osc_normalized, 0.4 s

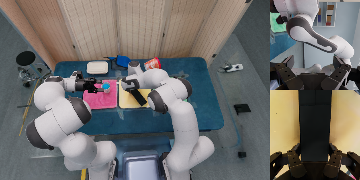R 564 35 29, -4 2 -100, -56 83 4, 59. L 397 225 364, 0 -100 -9, 1 -9 100, 85. Camera -138 36 1228, 50 -1 -86, -1 -100 0

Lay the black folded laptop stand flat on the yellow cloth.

[0.003, -0.004, -0.069, 0.006, 0.000, 0.002, 0.56, -0.005, 0.000, 0.001, 0.003, 0.007, -0.003, -1.00]
